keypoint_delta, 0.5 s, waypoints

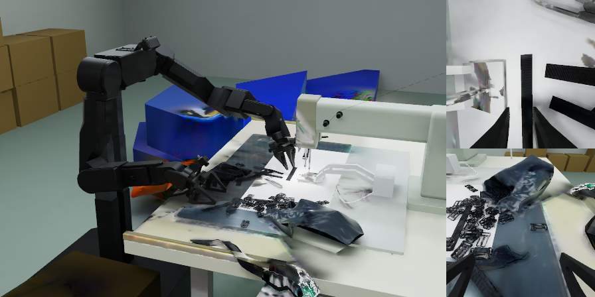R -17 723 1528, 88 36 -33, -34 -1 -94, 99. L 262 753 1862, 32 82 -47, -82 49 30, 26. Camera 787, 0 34 94, 100 0 0

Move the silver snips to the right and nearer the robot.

R500500500498500496502500504 L464478451480503496517512533
